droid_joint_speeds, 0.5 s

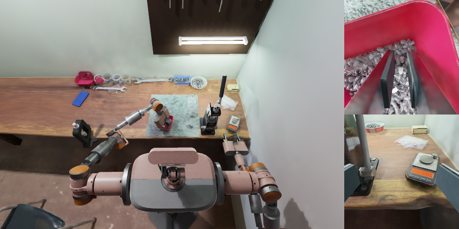R joints 60 -74 -80 -121 20 24 1, 372 -410 115, 94 1 -35, 0 -100 -3, 78. L joints -133 -96 148 -64 -52 86 67, 491 39 30, -17 -30 -94, -86 51 0, 12. Camera -121 3 1301, 49 0 -87, -1 -100 0

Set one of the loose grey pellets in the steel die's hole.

[0.00, 0.00, 0.00, 0.00, 0.00, 0.00, 0.00, 0.00, 0.00, 0.00, 0.00, 0.00, 0.00, 0.00, 0.00, 1.00]
